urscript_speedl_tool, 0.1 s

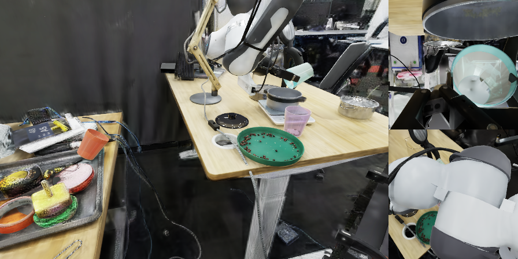R 361 207 772, 93 35 13, -14 0 99, 72. Camera 350, 0 49 87, 100 1 0

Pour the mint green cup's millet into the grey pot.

speedl(in_tool([0.000, 0.000, 0.000, 0.00, 0.00, 0.00]), a=5)
rq_move(83)
